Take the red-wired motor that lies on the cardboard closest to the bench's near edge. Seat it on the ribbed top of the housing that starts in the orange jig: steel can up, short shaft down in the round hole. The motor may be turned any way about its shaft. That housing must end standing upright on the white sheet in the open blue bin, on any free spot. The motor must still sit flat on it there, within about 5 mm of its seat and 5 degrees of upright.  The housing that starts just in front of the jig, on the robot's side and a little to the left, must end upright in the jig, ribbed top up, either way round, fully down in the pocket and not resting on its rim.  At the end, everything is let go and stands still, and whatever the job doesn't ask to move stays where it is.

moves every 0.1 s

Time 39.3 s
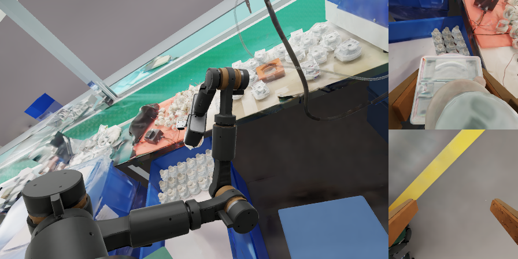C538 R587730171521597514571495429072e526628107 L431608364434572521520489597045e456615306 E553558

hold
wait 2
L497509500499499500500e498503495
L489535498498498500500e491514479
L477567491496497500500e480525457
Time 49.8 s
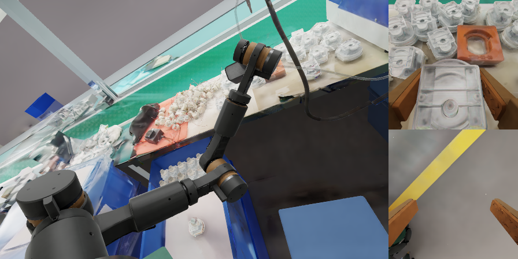C538 R587730171521597514571495429072e526628107 L503606410505571570600500494045e454606325 E553558

hold
L505499503501501500500e500498503
L518498510501503501500e501491511
L530497520502504501500e502481520
L533499528502504501500e501475526
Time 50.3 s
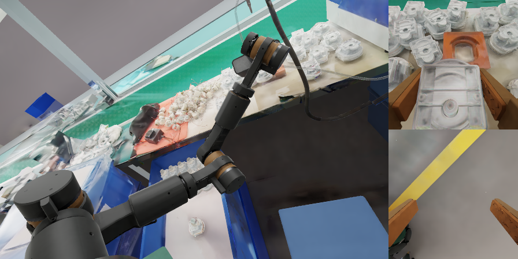C538 R587730171521597514571495429072e526628107 L513606416508570571599500489045e455601330 E553559

L526503533e500470529
L516503538499499500500e499468528
L505505537498497499500e499469524
L498502531499495498500e498475519
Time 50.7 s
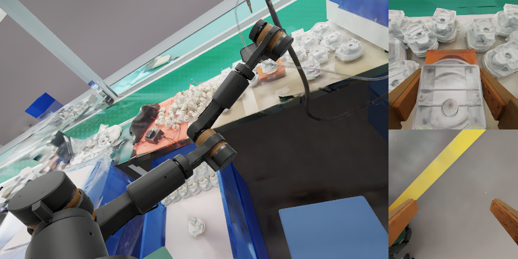C538 R587730171521597514571495429072e526628107 L520608430508571570600499490045e455589341 E553559

L495502520499496499500e499484511
L496499508e500494504
L499499501
hold
